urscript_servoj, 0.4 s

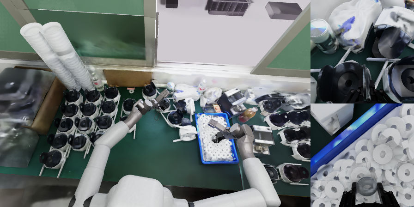R joints 99 75 -117 -77 31 26 62, 427 -473 78, 12 17 -98, 82 -57 0, 42. L joints -69 0 71 -41 -48 39 -18, 652 -109 108, 45 -57 -69, -79 -62 0, 12. Camera 79 -39 1172, 48 1 -88, 6 -100 2
servoj([1.7364, 1.3093, -2.0471, -1.3360, 0.5326, 0.4551, 1.0803]) # right
rq_move(103) # right
servoj([-1.2108, -0.0027, 1.2316, -0.7148, -0.8446, 0.6770, -0.3165]) # left
rq_move(210) # left

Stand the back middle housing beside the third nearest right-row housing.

servoj([1.7343, 1.3105, -2.0479, -1.3341, 0.5329, 0.4514, 1.0787]) # right
rq_move(53) # right
servoj([-1.1107, -0.0953, 1.0607, -0.7729, -0.9365, 0.7868, 0.1254]) # left
rq_move(255) # left
